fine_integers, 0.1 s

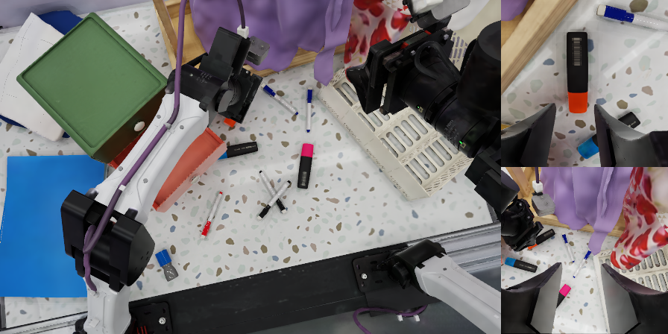R 338 -210 329, 87 24 -43, 27 -96 0, 46. L 420 -18 61, 34 -28 -90, -64 -77 -1, 43. Camera 147 -4 758, 18 -3 -98, -21 -98 0
33785,-21006,32937,-25201,-3472,-15819,4580,41974,-1795,6135,27470,-10048,6423,4329

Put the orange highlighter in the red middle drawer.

33411,-20807,31982,-25318,-3105,-15807,4516,42173,-2057,5528,27462,-10165,6314,4334
